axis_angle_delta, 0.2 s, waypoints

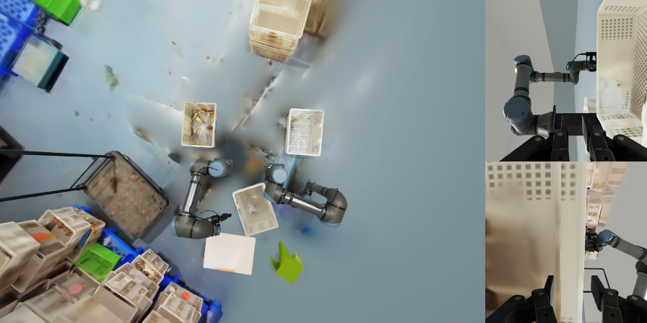R -329 -332 182, -39 92 0, -1 0 100, 50. L -455 135 333, 36 -93 0, 0 0 -100, 21. Camera 85 6 1641, -1 4 -100, 9 -100 -4

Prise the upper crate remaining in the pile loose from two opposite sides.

right position: 0.0 0.0 0.0; rotation: -0.60 0.11 0.79 0.5; gripper: 5.0
left position: -1.8 -0.3 -2.7; gripper: 1.9
